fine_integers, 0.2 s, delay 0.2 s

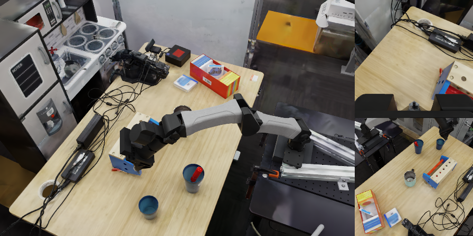R 521 354 213, 59 30 -75, 48 -88 2, 14. Camera 170 835 1178, 24 -59 -77, -93 -37 -1
52129,35376,21280,-27106,-6977,-10341,1403

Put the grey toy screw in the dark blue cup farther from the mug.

45037,41088,16961,-26229,-10281,-7892,0
